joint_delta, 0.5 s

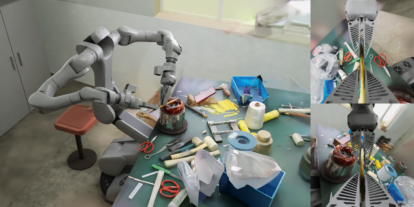R joints -137 -51 53 -149 28 -23 42, 421 -182 268, 65 61 -46, 75 -42 50, 12. L joints 11 47 68 -122 -22 27 -56, 451 -126 271, 7 -70 -71, -76 43 -50, 14. Camera 899 -1457 1226, -29 77 -56, 94 35 0

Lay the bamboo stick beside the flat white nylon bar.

R500500500500500500500488 L500499500502501499496530
